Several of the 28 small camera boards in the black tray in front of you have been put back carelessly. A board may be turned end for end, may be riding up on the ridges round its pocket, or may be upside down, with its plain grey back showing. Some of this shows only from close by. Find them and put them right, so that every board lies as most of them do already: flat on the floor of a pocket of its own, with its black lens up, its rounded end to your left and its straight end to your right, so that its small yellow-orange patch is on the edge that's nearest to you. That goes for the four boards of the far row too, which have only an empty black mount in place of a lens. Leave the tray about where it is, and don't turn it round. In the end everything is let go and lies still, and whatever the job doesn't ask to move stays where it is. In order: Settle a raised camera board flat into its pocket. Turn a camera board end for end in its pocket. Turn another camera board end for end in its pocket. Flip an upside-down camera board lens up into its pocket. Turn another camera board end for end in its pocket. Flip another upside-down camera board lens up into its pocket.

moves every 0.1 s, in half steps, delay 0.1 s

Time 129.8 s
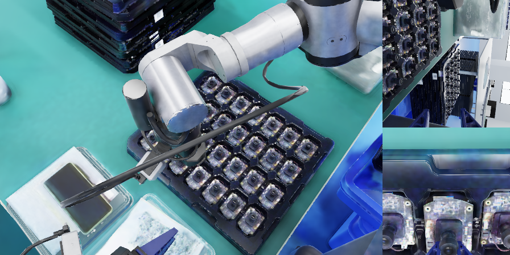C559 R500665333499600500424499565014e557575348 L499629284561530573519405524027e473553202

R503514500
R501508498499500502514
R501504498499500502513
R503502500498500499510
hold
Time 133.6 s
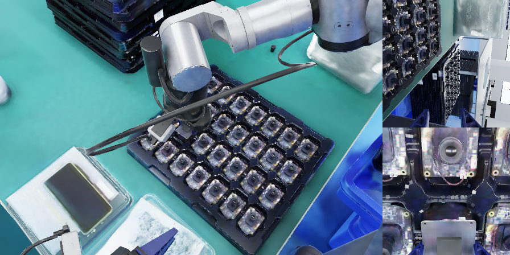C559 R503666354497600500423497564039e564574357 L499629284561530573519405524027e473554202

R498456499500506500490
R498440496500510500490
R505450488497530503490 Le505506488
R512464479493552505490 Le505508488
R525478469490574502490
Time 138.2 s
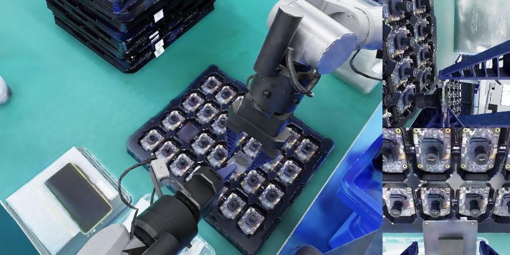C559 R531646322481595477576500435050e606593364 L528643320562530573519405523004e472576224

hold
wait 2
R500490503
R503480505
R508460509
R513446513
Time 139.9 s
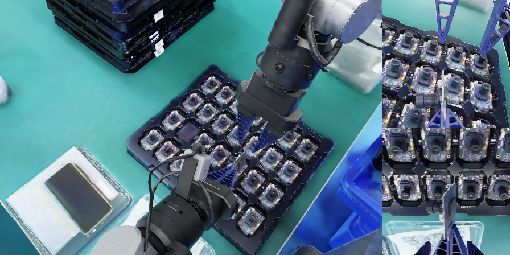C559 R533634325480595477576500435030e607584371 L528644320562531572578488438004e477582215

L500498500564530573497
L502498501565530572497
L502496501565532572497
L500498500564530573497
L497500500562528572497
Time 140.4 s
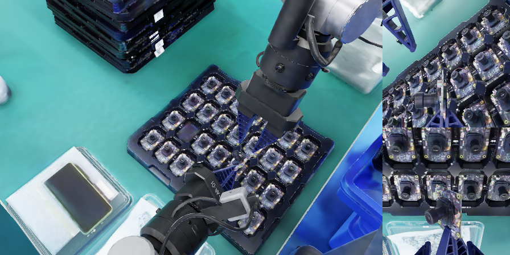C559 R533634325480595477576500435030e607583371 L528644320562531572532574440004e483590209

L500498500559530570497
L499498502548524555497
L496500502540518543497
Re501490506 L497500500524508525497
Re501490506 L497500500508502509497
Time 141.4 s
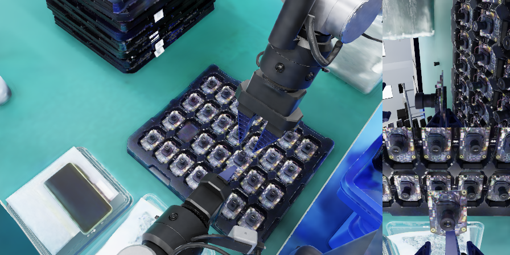C559 R533634325480595477576500435030e607582372 L529644319562531572481595476004e488595206

R498506499
R497512497
R495528493
R492540491
R495536491
R495528493
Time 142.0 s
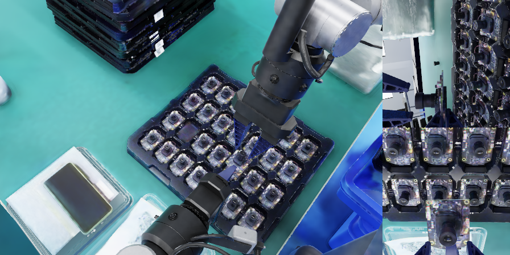C559 R532640324480595478576501435030e606584371 L529644320562531572480595476004e488595206

R498516496
R500508497
R498504499498500499470
R500504500498500499470
R500502500498500499484
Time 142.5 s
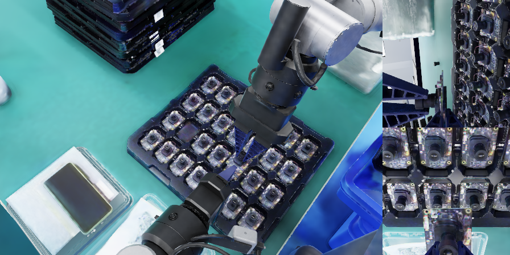C559 R531642323480595477576500435014e606586370 L529644319562531572481595476004e488595206

R500500500500500500486
R500500500500500500486
R500502500500500500486
L499500502500500500525
L499500502500500500525
L499500502500500500517
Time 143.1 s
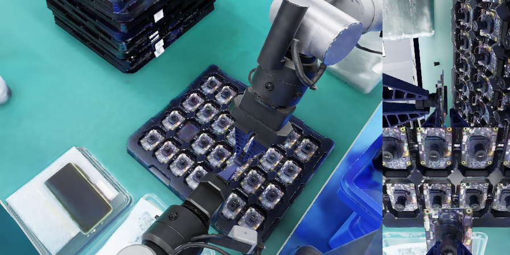C559 R531642323481595477576500435014e606586370 L529644320562531572480595476025e488595206

L498500499
hold
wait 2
L493496489
L484492479
L462482455
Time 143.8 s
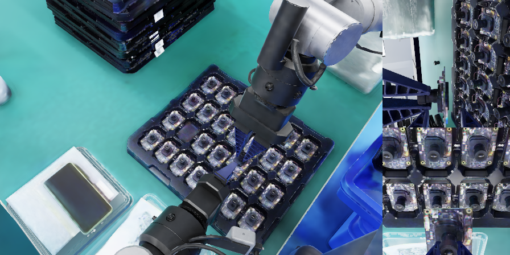C559 R531642323481595477576500435014e606586370 L528643318562531572481595476027e488594204

L445472434
R486506517503500497490 L428468417
R473512532507502495490 L423462408
R450520557512502489490 L419464407
R435530576516502484490 L422466409
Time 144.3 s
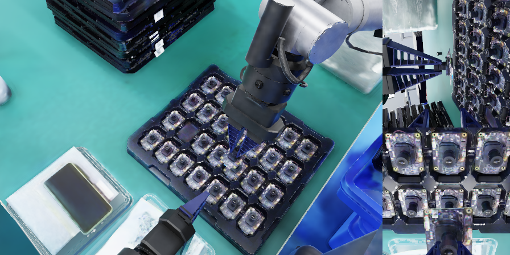C559 R526645330485597481576499435014e598585369 L509633296562530572481595477027e487582190

R422532591518504484490 L438474428
R418536599520504483490 L451482446
R427542588518504484490 L473492470
R439548577517504486490 L486500486
R462542552510504490490 L499500494
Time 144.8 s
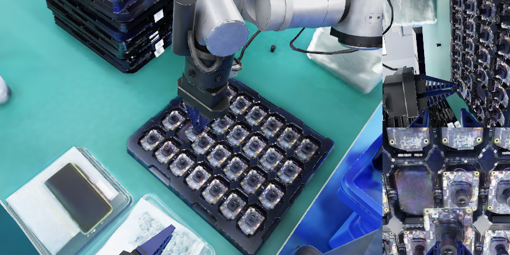C559 R507656351498600497575500434014e577581363 L499629285562531572481595476027e488574184

R479530532507504495490
R493516515
R496504502
hold
hold
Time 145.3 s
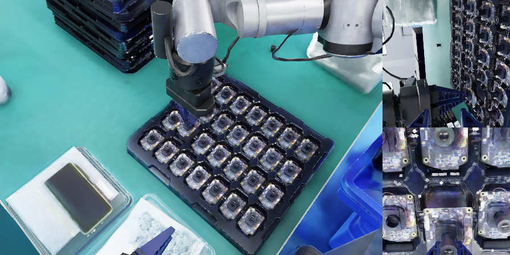C559 R504660355500600500574500433014e570581359 L499629284562531572481595476027e488573184

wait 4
R500502500
R500506500
R502518501
R502526501
R503530500
R501530498
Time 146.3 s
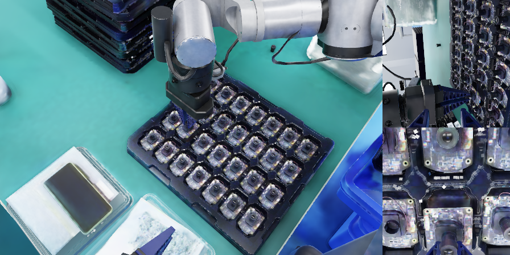C559 R503664355500600500574500433014e570582358 L499629284562531572480595476027e488573184

R503522500
R503514500
R502508501498500499514
R501504498498500499513
R500502500500502500510
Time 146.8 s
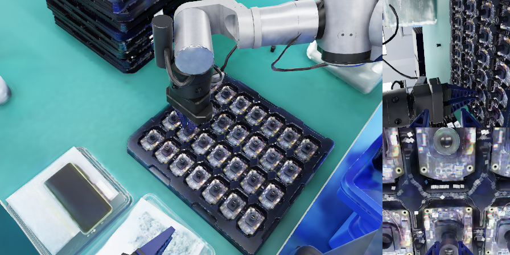C559 R504668355501600500574499433025e569583357 L499629284562531572480595476027e488573184

hold
hold
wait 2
R501488498
R500474500
R500446503500496500500
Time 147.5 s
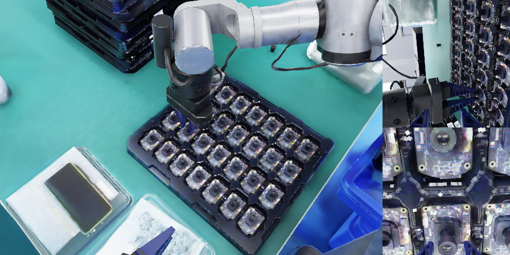C559 R504666355501600500574499433026e570581358 L499629284562531572480595476027e488573184

R500424503500492500500
R502408507500474503500
R505402509500456503500
R510382513503438503540
R513366516503424503540
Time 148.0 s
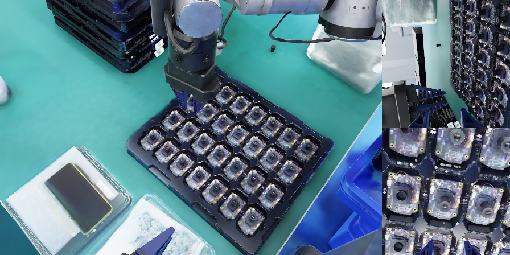C559 R506645356501600500589499455033e571573363 L499629284562531572480595476027e488573184

R512358517503420503540
R513358516503420503540
R514356517503418503531
R516356518503418503515e497402503
R514364517504424501500e503388500
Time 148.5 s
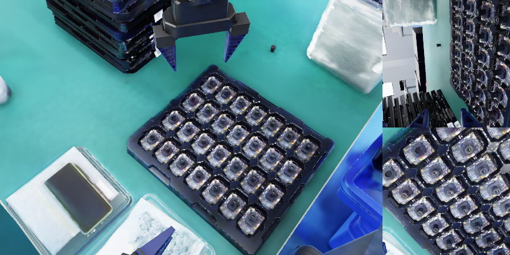C559 R510609360499600501595501531101e570553367 L499629284562531572480595476027e488573184

R515372520507428501500
R510402516504446501500
R508428512503464500500
R508464509503482500500
R504484508
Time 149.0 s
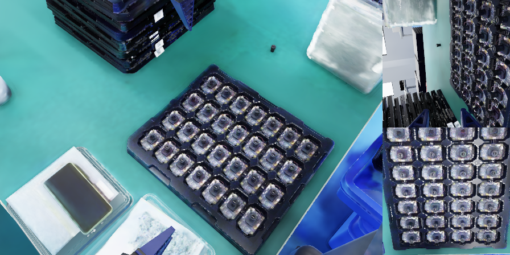C559 R513583362497600502566500575102e571531365 L499629284562531572480595476027e488573184

R502498504e505482497
Re504482495
R501498506
hold
hold
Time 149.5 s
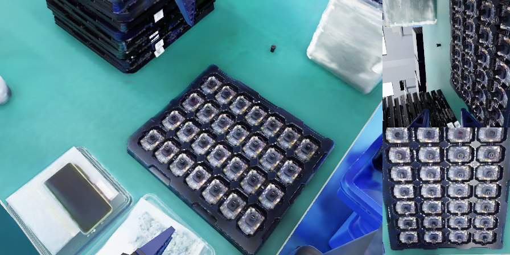C559 R513582363497600503566500575102e572528365 L499629284562531572480595476027e488573184

hold
hold
hold
hold
hold
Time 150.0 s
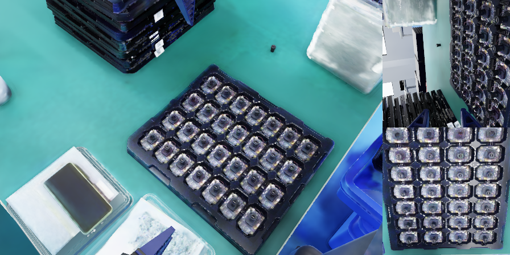C559 R513582363497600503566500575102e572528365 L499629284562531572480595476027e488573184

hold
hold
hold
hold
hold
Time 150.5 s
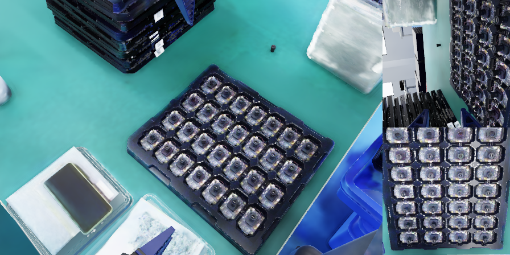C559 R513582363497600503566500575102e572528365 L499629284562531572480595476027e488573184

hold
hold
hold
hold
hold
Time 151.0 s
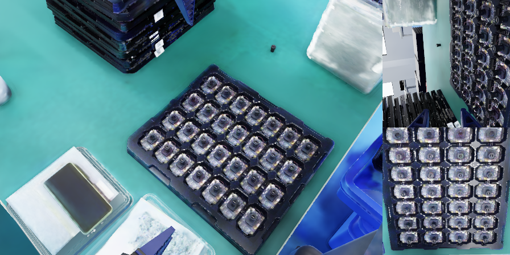C559 R513582363497600503566500575102e572528365 L499629284562531572480595476027e488573184

done
